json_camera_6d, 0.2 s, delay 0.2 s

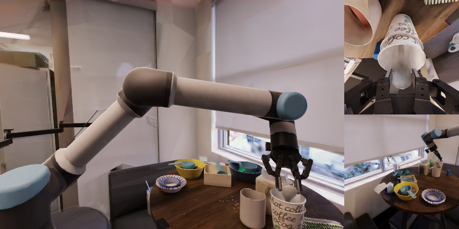R 338 208 490, -22 85 -48, 92 2 -39, 33. Camera 414, -1 -100 -6
{"arm": {"position": [0.338, 0.208, 0.490], "rotation": [0.325, 0.526, 0.786, 0.920, 0.019, -0.393], "gripper": 0.033}}

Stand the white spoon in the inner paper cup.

{"arm": {"position": [0.338, 0.214, 0.491], "rotation": [0.325, 0.526, 0.786, 0.919, 0.019, -0.393], "gripper": 0.052}}
